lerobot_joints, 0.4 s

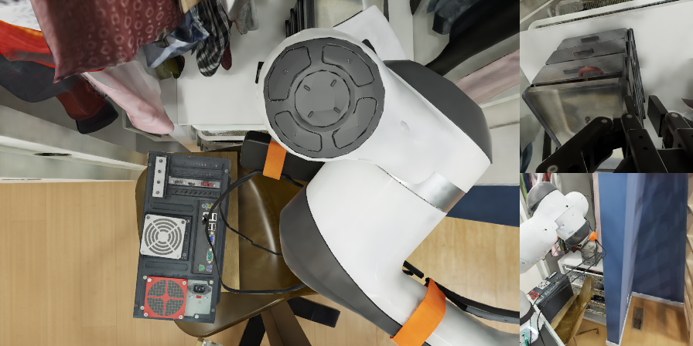R joints -46 53 86 -122 -81 114 66, 548 265 189, 33 -6 -94, -18 98 -12, 20. Camera 372 317 731, 5 -7 -100, 37 -93 8
{"j1.pos": -45.8, "j2.pos": 52.9, "j3.pos": 85.8, "j4.pos": -121.9, "j5.pos": -81.2, "j6.pos": 114.4, "j7.pos": 66.2, "grip.pos": 23}

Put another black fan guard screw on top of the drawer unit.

{"j1.pos": -47.5, "j2.pos": 53.0, "j3.pos": 87.9, "j4.pos": -127.8, "j5.pos": -79.4, "j6.pos": 114.6, "j7.pos": 69.4, "grip.pos": 23}
